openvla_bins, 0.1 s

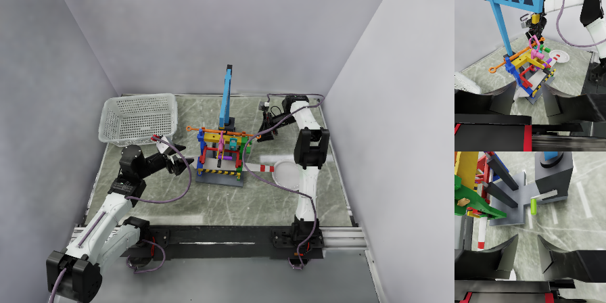R 149 -72 1043, -88 32 35, 10 -60 80, 45. L -149 8 818, 81 -43 40, 57 71 -41, 61. Camera 952, 2 -50 -86

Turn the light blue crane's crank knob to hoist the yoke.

done
